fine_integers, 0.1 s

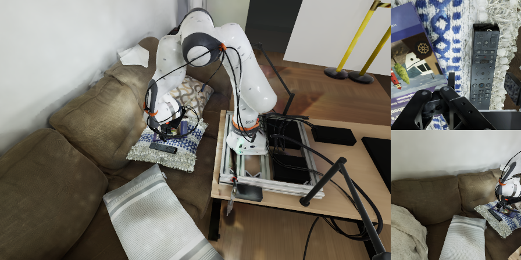R 418 -20 234, 0 0 -100, 11 99 0, 64. Camera 107 732 1105, 13 -69 -71, -98 -18 0
41807,-2003,23380,-1772,-31319,-53,6438

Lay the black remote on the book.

43408,-1026,19406,-1443,-31318,21,6482
